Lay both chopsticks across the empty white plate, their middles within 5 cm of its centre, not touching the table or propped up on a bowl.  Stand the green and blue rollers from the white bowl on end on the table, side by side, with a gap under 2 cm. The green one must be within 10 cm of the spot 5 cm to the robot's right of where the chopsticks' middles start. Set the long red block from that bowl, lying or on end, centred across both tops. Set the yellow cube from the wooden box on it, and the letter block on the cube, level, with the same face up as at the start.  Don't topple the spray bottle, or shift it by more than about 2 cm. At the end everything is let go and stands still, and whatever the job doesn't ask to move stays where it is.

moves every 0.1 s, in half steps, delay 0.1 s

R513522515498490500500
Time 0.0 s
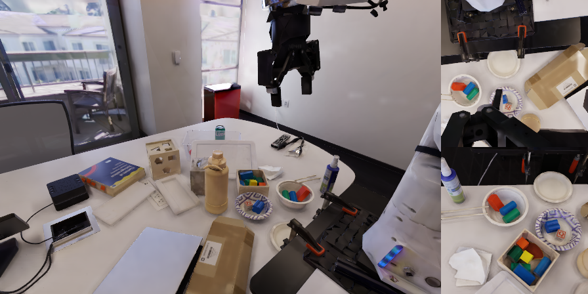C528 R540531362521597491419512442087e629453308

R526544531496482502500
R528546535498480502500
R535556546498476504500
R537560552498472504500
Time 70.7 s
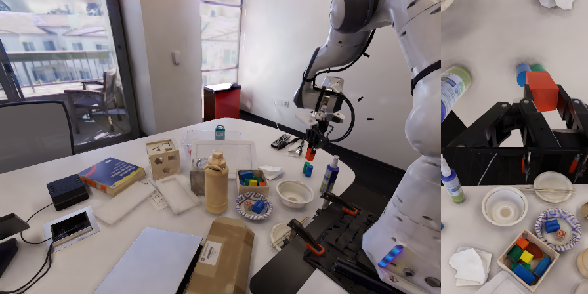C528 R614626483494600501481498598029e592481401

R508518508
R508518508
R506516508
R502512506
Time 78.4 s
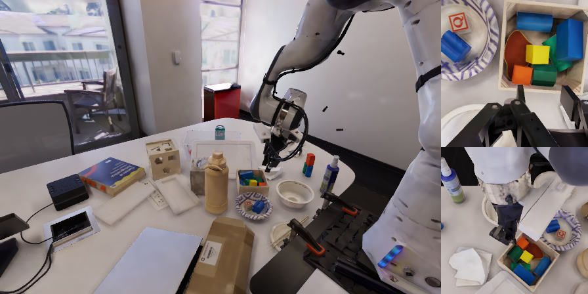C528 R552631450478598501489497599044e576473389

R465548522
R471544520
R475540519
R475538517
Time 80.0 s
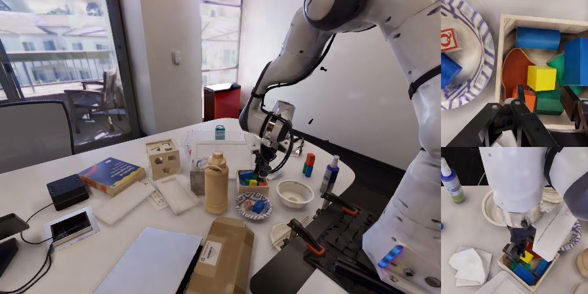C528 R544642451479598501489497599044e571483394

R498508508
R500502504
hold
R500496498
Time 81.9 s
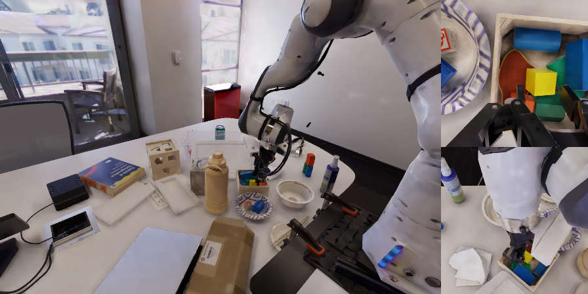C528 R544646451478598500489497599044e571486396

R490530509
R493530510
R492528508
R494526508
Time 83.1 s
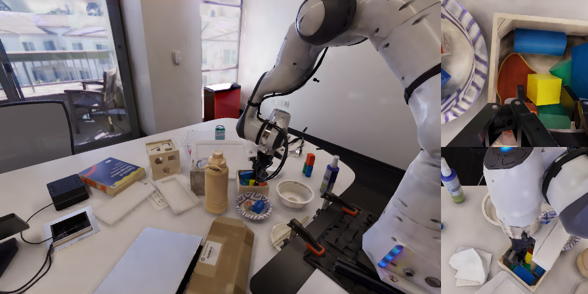C528 R543651451479598500489497599044e569490398

hold
hold
hold
hold
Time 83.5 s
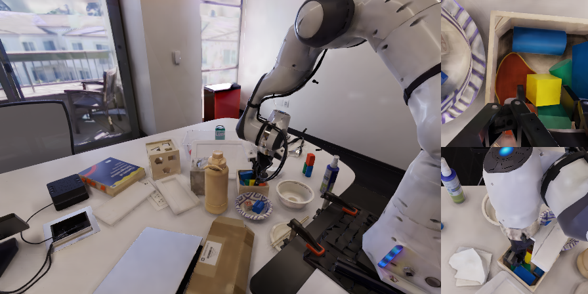C528 R543652452479598500489497599044e569491398

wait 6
R500496500500500502460
R500496500500500502460
R500496498500500500460
R502498496498500500470
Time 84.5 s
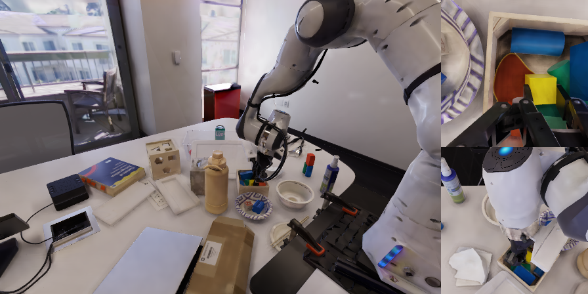C528 R543652452478598501489497599030e569491399

R500498496498500500471
R500498496498500500471
R502490494
R502484492
R502478492
R503474490
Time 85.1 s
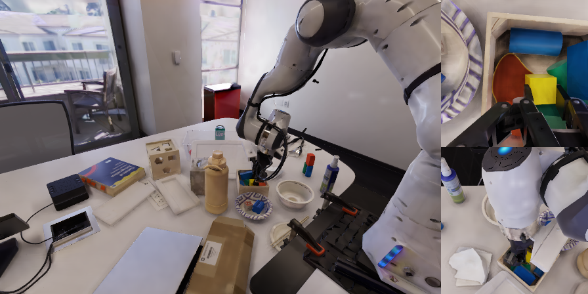C528 R542651453478598501489496599029e570491398

R505470486
R507466484
R511458483
R515450481
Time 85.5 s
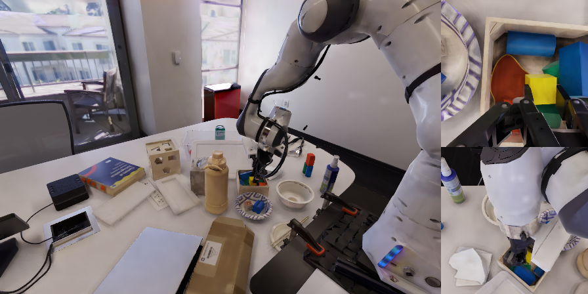C528 R542648453477597502489495599029e570488397

R531436484
R543426488
R568418496496500496490
R588412505498500494490
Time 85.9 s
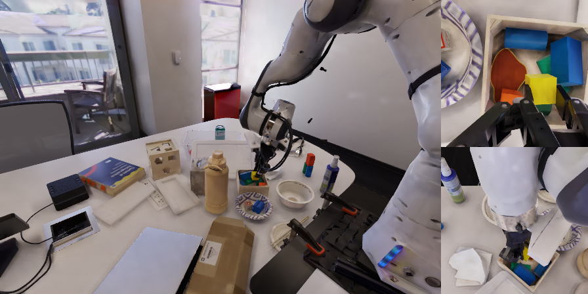C528 R545640455477597503489495599029e572482394

R597422509500500494490
R597434511
R589446509498498496490
R587456513498496496490
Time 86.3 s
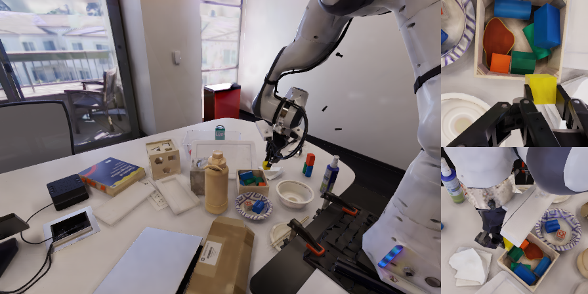C528 R558629460479598505489492599029e577474390

R587462517498496494490
R587466521500494496490
R587470523500494496490
R588474525500494496490
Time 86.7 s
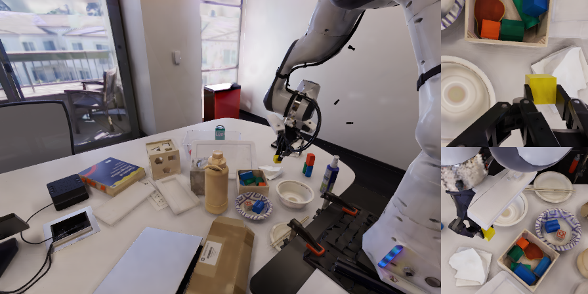C528 R571624465481598507489491599029e582471390

R590474527500494496490
R588478533500494496490
R586480537
R585482543500496498490
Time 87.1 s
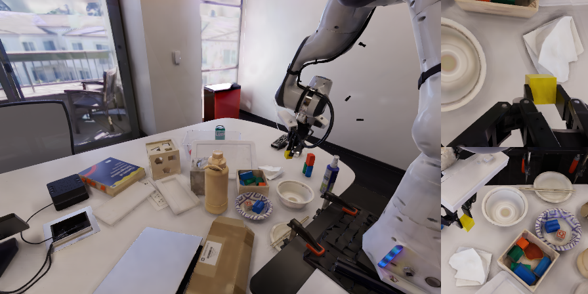C528 R584621470484598509488489599029e586470390

R560488531
R560492533500496498490
R564498537500494496490
R577500544500494496490
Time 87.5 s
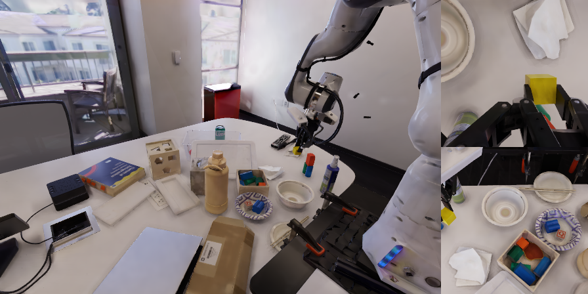C528 R595618475484598511488487598029e590470392

R562504535498494496490
R564512535498494496490
R560518531498494494490
R556520531498494494490
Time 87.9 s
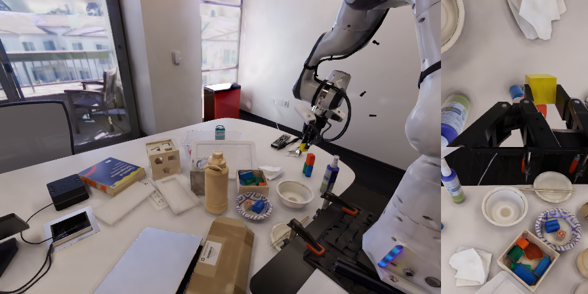C528 R604616480485598513487485598029e594471393

R552520527496496496490
R541520522496496496490
R537520518496496496490
R531520514496496496490
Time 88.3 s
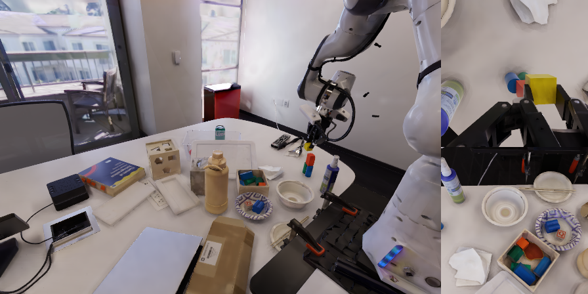C528 R611617483485598513487485598029e596473395

R529522510496496496490
R527520511494496498490
R527520509494496498490
R527520509496496498490
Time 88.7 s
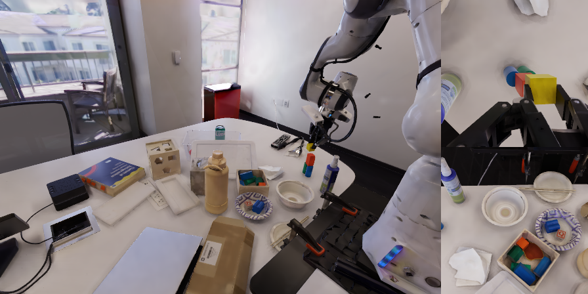C528 R614618484486598513486485598029e597474397

R527520509496496498490
R518518507496496498490
R512516507496496498490
R506514506496496498490
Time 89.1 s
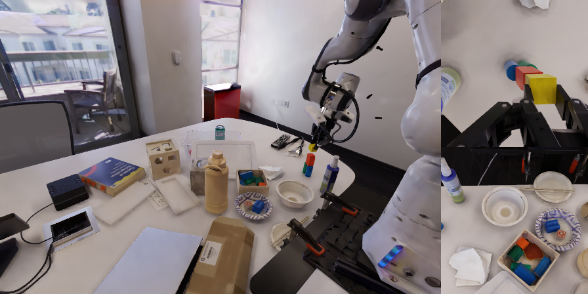C528 R617619484486598513486485598029e598475398

R504514506496496498490
R504512506496496498490
R504512504496496498490
R506512504
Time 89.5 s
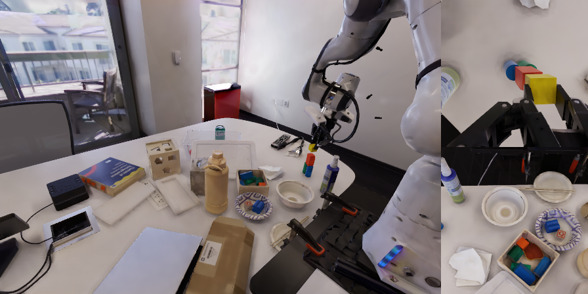C528 R617620485486598513486485598029e598475398

R506510504
R506506502
hold
hold
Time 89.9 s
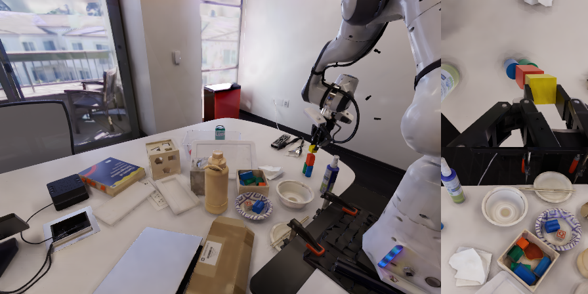C528 R617621485486598511484486598029e598477399

R498496498
R496496498
R498496498
R498496498
R498496498
R496496498
R498496498
R498496498
R498496498
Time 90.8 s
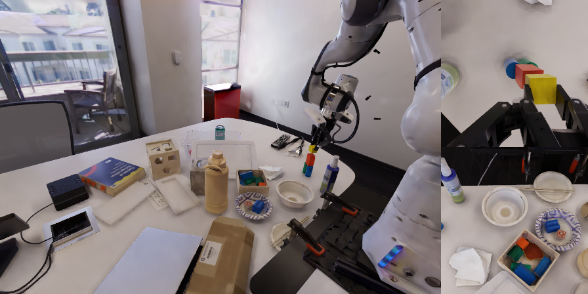C528 R617621485487598511484487598029e597477399

R498496498
R500496498
R500504500496500506490
R500510504495502510490
R502514508493502512490
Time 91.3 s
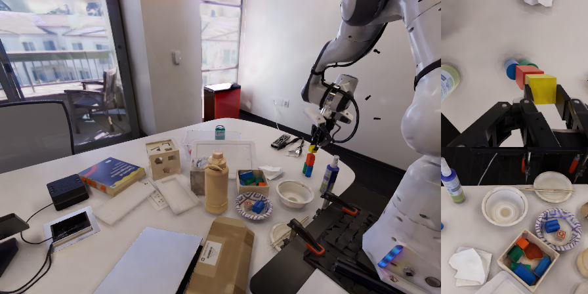C528 R617621485486598510484487598029e598477399

R505516514495502512490
R507522512496502508490
R505530510
R500532508
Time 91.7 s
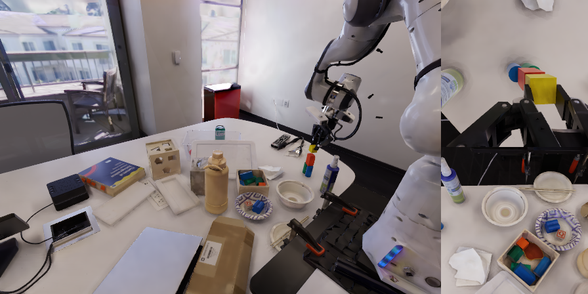C528 R618621485481598507486490598029e599477400

R496530506
R496526506
R499522510
R499518510
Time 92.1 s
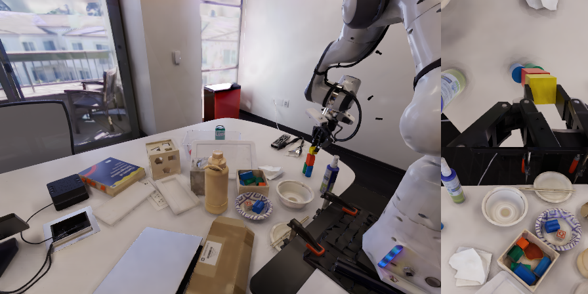C528 R618623484481598506486491599029e599478401

R499518512
R499518512
R499518512
R501516512
R501512510
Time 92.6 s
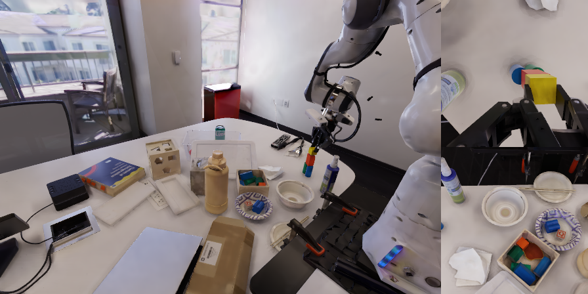C528 R617624484481598506486491599029e600479401

R502508508
R500502506
hold
hold
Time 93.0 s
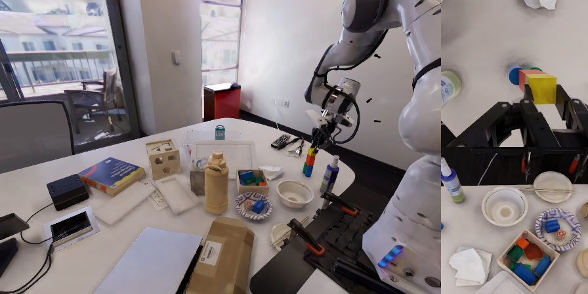C528 R617625485480598507486490599029e600480402

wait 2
R500498496
R500498496
R500498496
R500498496
R500498496
R500498496500500500527
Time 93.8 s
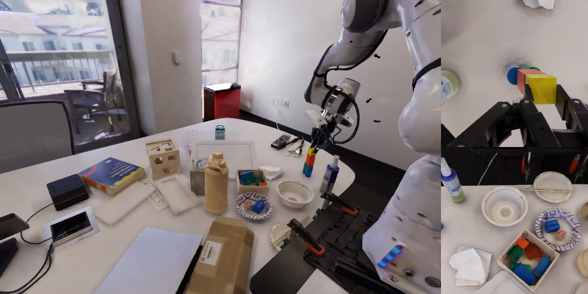C528 R617625486480598508486490598029e600480402

R500498496500500500527
R500498496500500500527
R500498496500500500518
R500498496500500500508
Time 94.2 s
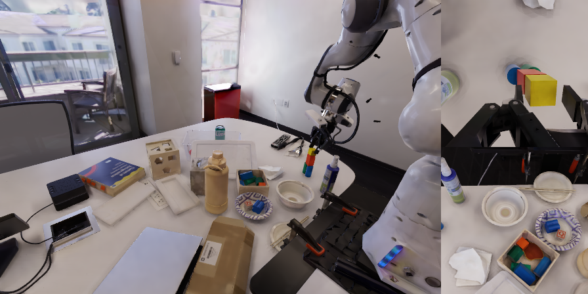C528 R617625486480598508486489598052e600480402

R500498496
R500484494
R500472494
R493462486
R489458477
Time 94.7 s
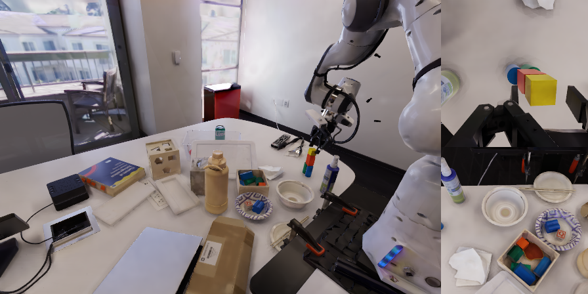C528 R617624486480598508486489598056e600479402

R471466453
R456474432
R463484440
R452488435498500500500
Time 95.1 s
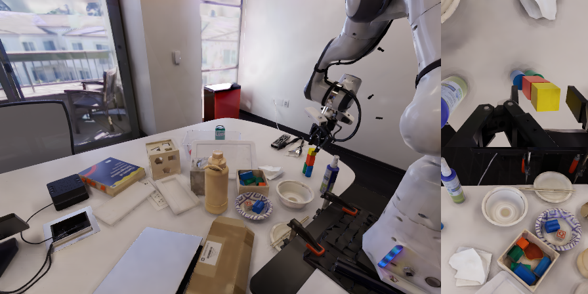C528 R614621481480598508485489598056e599475398

R446490435498498500500
R444490435498498502500
R436490431496496504500
R432490432496496504500
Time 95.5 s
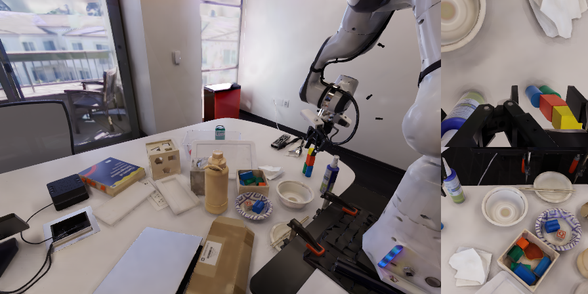C528 R606621472480598506484490598056e596471394

R428492430496494506500
R449492451498496504500
R447494449498496504500
R445496449498494504500
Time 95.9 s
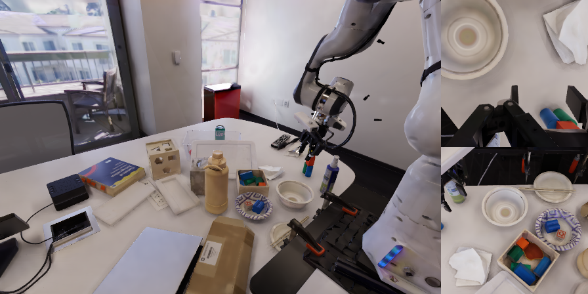C528 R596621463477597503482492598056e594468390

R437500441498494506500
R428502436498494506500
R426506434496494506500
R426506436496494504500
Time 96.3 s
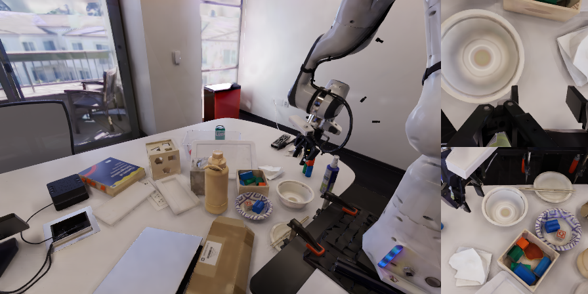C528 R587623454475597501479493598056e592466388

R426508438496494504493
R427510440498494504493
R427514440498492506495
R427516444496492506500
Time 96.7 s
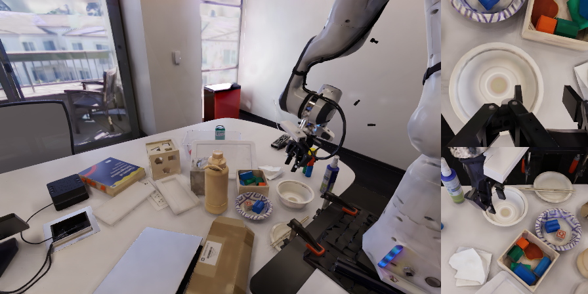C528 R576625444473596498476495597049e589465386

R427518448496492506500
R427522454496494504500
R426528458496494504500
R424536460496494504500e479526521
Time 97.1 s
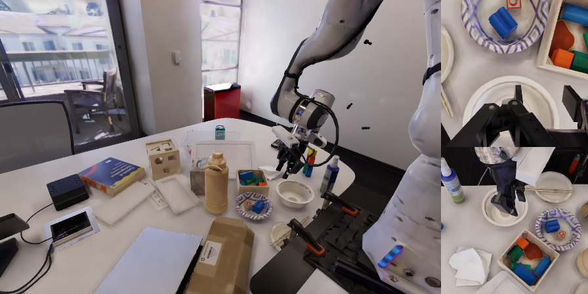C528 R564627435470595495472496596049e586466385

R424544462496494504500e477532527
R422550464496494504500
R422556470494494506500
R421558480496496506500
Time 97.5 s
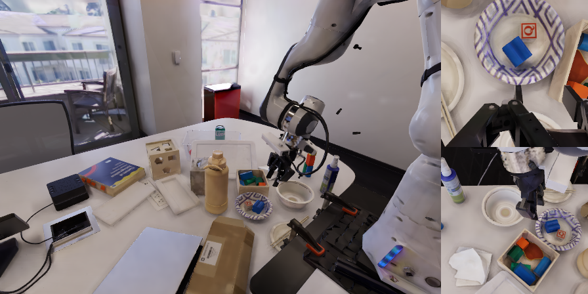C528 R553631426468594492468498595049e583468387

R421564486496496506500
R427564492496498506500
R436562496
R444556501498498504500
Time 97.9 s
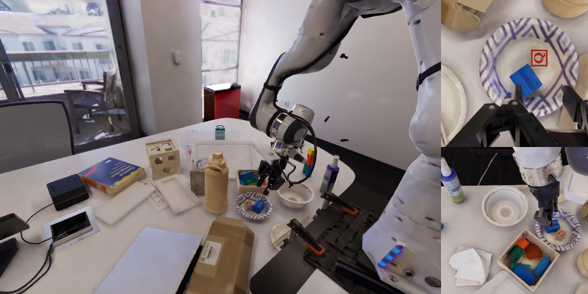C528 R544637420466593489466499594049e579473390

R458544508
R464538508
R470534508
R472532506
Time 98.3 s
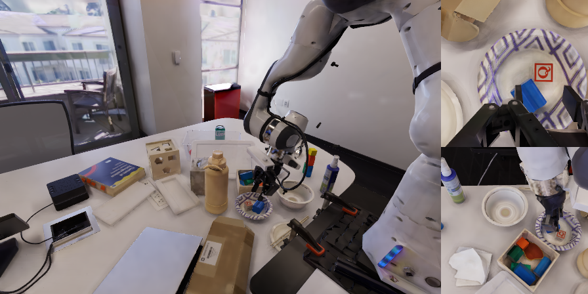C528 R539642418466593487464500593049e577477393

R472532506
R472530506
R472530508
R474530507
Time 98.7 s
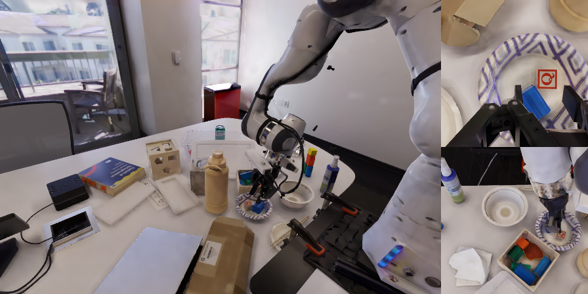C528 R538644417466593487464499593049e576480394

R476528509
R481524511
R483520513
R483516515
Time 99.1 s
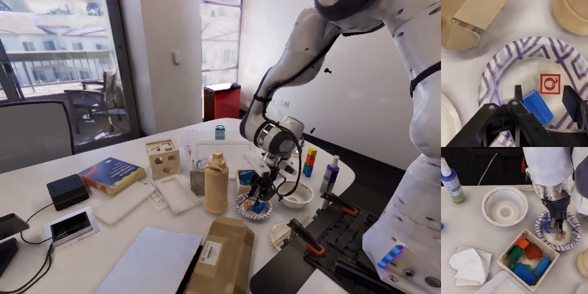C528 R536646416466593487464500593049e575481395

R483514515
R483514515
R487514511
R492512506
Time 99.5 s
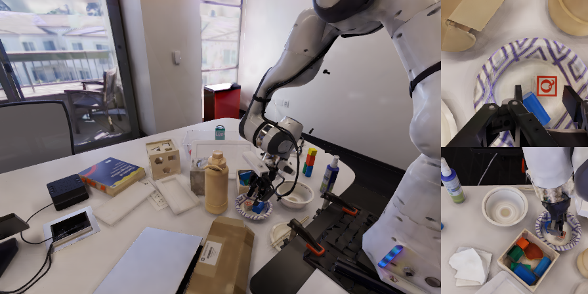C528 R535647417465593488464499593049e575482396

R496508502
hold
hold
R500496500
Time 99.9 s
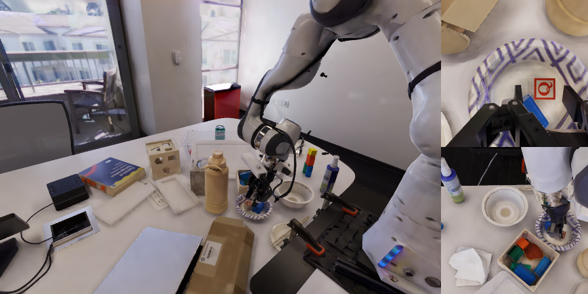C528 R534649418465593488465499594049e574484397

R500496500
R502496500
R502496500
R502496500
R502496500
R502496500
R502496500
R496504500
R490512503
R490512503
R488520501
R488526501
R490528499
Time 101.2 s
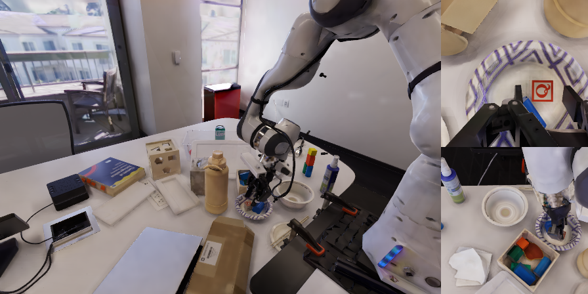C528 R533649418465593488465499594049e574485397

R490530499
R490532499
R492530498
R494528498
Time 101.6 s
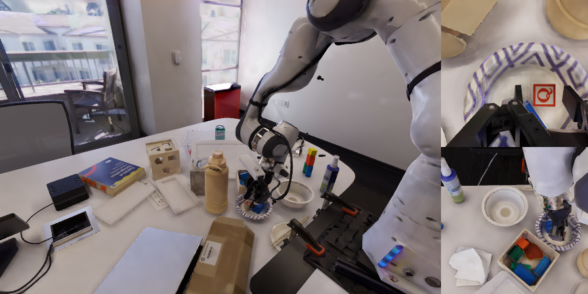C528 R532651418465593488465499594049e573487397

R496524498
R498520498
R498516498
R496514500
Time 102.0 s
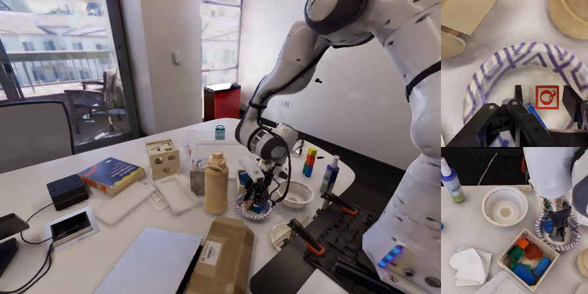C528 R532653417465593488465499594049e572488398

R496512500
R496512502
R496512500
R498512500
R498510500
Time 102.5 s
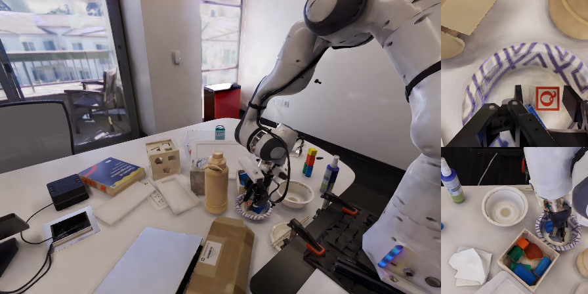C528 R532653417465593488465499594049e572489399

R500506500
hold
hold
hold
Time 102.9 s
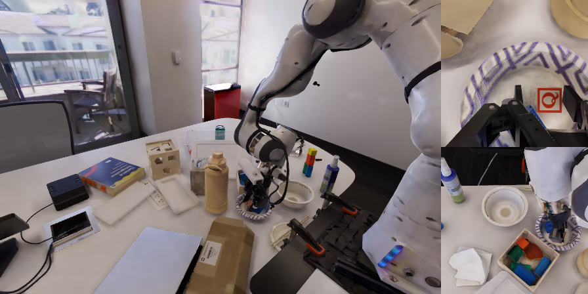C528 R532655417465593488465499594049e572490399

hold
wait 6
R500496500500502498460
R500496500500502498460
R500496500500502500460
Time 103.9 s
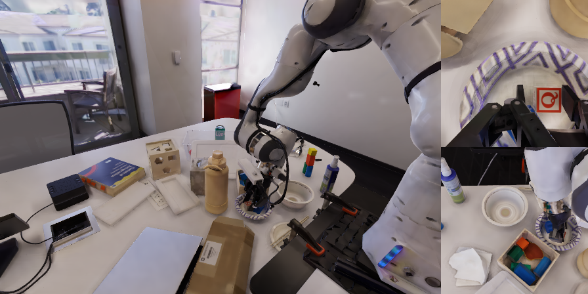C528 R532655417465593488465499594039e572490399

R500496500500502500466
R500496500500502500473
R500496500500500500473
R502488500500500500473
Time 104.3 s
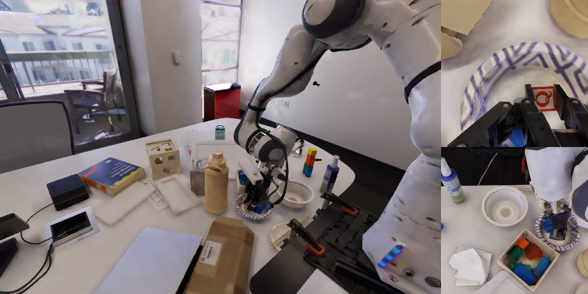C528 R532655417465593488465499594027e572490399

R502480498
R504468496
R508460494
R516444497
R524432503
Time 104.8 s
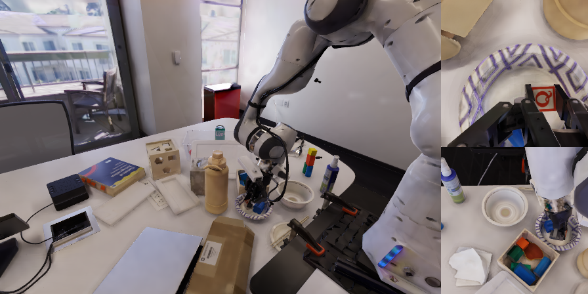C528 R532652418465593489466498594027e572487398

R537420522496500500490
R550412537496504500490
R565408559494506502490
R574406570494508502490
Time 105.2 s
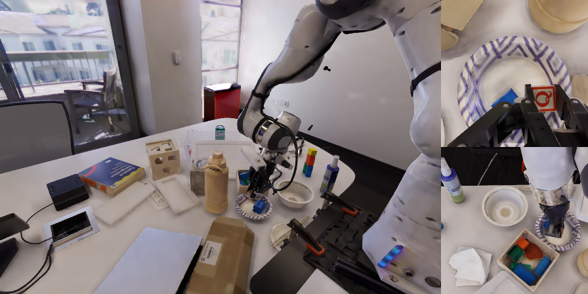C528 R536642424466594491467497594027e576479394

R572418568492506502490
R567432560492506502490
R559444553492504500490
R542464528492502500490
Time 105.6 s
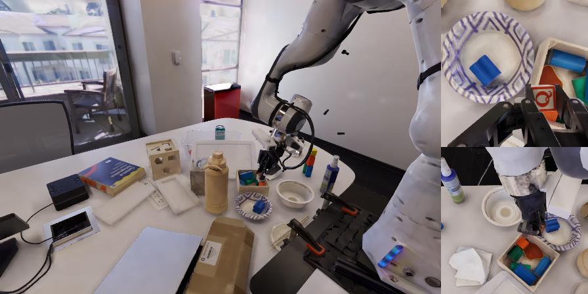C528 R546630438465593493471496596027e582471389

R540468530492502500490
R542470536492502500490
R549466549492504500490
R538472542492502500490
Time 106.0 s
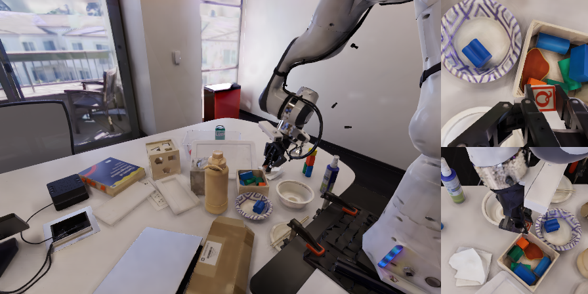C528 R553626445465593494473496596027e585468388

R543472548492502502490
R545472552492502500490
R553472559492504500490
R543476546492502500490
